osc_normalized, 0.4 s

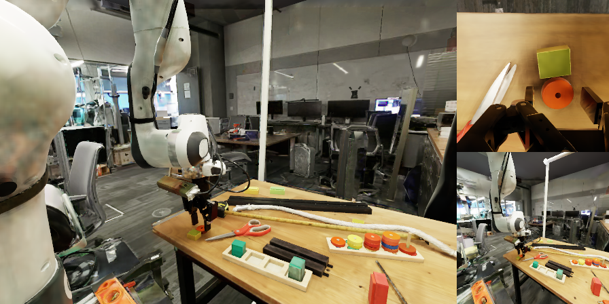R 403 259 25, 2 0 -100, -17 99 0, 50. Camera 65 -299 395, 62 76 -21, 77 -64 -3

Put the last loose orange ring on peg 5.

[0.002, 0.000, 0.004, 0.000, 0.000, 0.000, -0.22]
